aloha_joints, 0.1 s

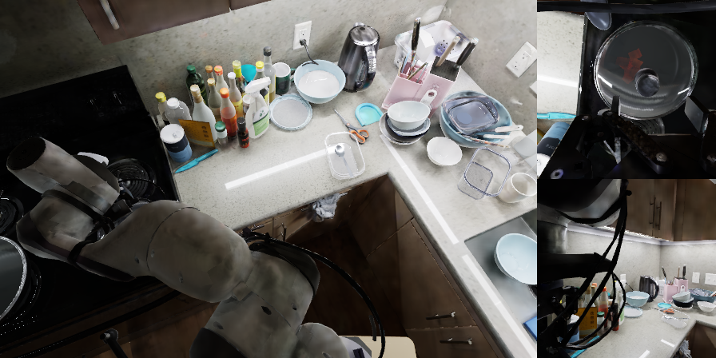R joints 20 22 38 -91 -17 111 29, 420 518 422, 3 -1 -100, -55 83 -2, 73. Camera 127 100 1211, 46 0 -89, 0 -100 0
[0.352, 0.388, 0.655, -1.587, -0.290, 1.930, 0.499, 0.86]

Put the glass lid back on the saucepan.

[0.329, 0.357, 0.669, -1.571, -0.236, 1.884, 0.445, 0.85]
